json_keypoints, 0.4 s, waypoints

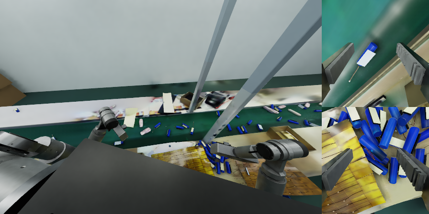R 402 -273 125, 27 1 -96, -1 -100 -1, 53. L 368 368 89, 7 8 -99, -48 -87 -11, 52. Base. Head 14 46. Camera 142 17 716, 67 18 -72, 25 -97 0
{"right": {"points": [369.5, -273.9, 240.1, 402.9, -236.2, 125.3, 402.1, -309.0, 124.2]}, "left": {"points": [359.5, 358.1, 208.3, 351.2, 336.9, 85.0, 385.7, 399.7, 93.0]}, "base": [0.0, 0.0, 0.000], "head": [0.249, 0.799]}

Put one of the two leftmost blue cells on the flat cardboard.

{"right": {"points": [386.8, -173.1, 230.9, 424.5, -132.9, 118.2, 423.8, -205.6, 115.6]}, "left": {"points": [354.9, 385.0, 178.4, 322.8, 378.4, 57.4, 383.2, 418.4, 61.0]}, "base": [0.0, -0.1, 0.001], "head": [0.250, 0.793]}
